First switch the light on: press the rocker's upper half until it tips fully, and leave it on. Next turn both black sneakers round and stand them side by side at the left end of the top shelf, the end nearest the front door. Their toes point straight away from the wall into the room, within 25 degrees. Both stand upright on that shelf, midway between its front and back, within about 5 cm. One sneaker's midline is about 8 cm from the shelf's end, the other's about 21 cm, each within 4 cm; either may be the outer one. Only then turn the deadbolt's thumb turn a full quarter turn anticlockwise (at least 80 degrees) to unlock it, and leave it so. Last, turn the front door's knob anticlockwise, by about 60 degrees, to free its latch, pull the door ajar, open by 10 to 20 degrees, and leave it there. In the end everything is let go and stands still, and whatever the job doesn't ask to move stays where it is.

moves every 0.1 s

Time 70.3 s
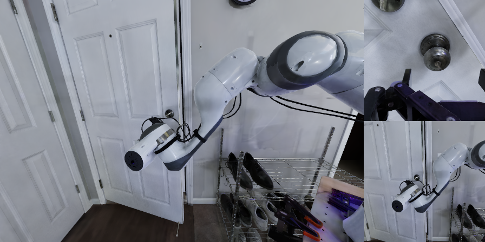C515 R474569413513520597574564477088e565491329

R497501501
R497501501
R497500501
R497500501
R497500501
R497500501
R497500501
R497500501
R497500501
R497501501
R497501501
R497501501
R498501501
R499502501
R499502501
R499502501
R499502501
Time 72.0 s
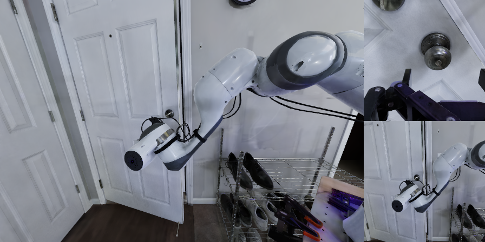C515 R474569413513520597573564477088e565491330

hold
